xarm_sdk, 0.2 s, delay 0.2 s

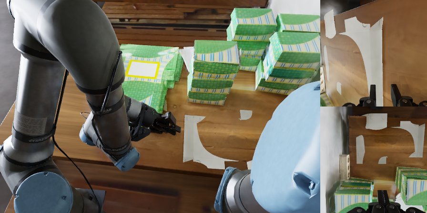R 389 -308 509, 0 0 -100, 0 100 0, 0. L 310 8 33, -1 -77 -64, 0 64 -77, 24. Camera -104 4 768, 58 8 -81, 9 -100 -3
right.set_servo_cartesian([389.1, -308.0, 509.5, -179.8, -0.2, 179.8])
right.set_gripper_position(5)
left.set_servo_cartesian([310.4, 8.0, 32.9, -129.7, -0.3, 179.8])
left.set_gripper_position(236)

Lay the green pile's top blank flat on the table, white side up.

right.set_servo_cartesian([389.1, -307.9, 509.7, -179.8, -0.2, 179.8])
right.set_gripper_position(2)
left.set_servo_cartesian([310.3, 5.6, 141.3, -139.7, 0.1, 179.8])
left.set_gripper_position(237)
